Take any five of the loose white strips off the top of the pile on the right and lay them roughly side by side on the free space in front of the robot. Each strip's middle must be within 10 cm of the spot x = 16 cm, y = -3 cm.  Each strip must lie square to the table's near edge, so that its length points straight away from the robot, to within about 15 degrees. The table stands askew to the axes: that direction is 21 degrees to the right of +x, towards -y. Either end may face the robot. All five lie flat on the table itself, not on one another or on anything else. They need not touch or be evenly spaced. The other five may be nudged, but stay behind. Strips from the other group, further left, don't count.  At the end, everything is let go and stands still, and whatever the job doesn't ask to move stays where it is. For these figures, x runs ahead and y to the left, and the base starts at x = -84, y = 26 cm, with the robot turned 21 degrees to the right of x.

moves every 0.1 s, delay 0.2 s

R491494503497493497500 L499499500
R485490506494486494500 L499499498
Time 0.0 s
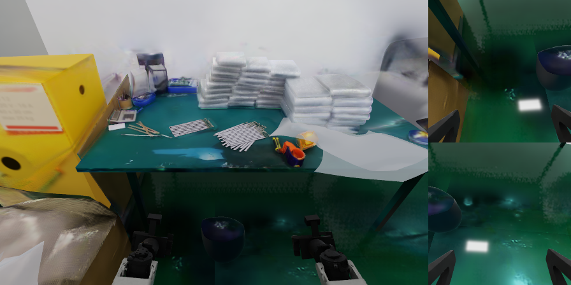C535 R584692361507561579599485503089e580661210 L444692362495562579599513496089e449661210 E500536

R484483510494483491500 L496496499501500500500
R493477514495485490500 L495494499
R492479513494485490500 L493489500502500500500
R489481512494484491500 L491487500
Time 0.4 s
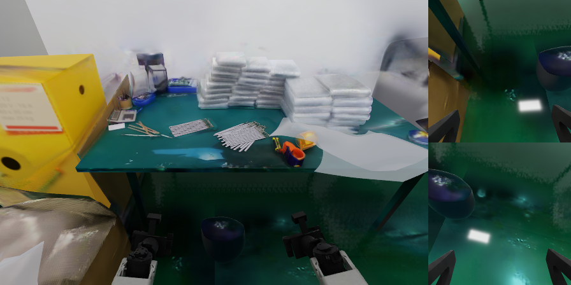C535 R574689362495569573594479526089e590659216 L443691362494560579599513497089e449661210 E500536

R488480512494483491500 L489484500502500500500
R491480512495484490500 L489482501503500500500
R493478514495485490495 L488479501504500501500
R492479514495485491495 L488478500504500501500
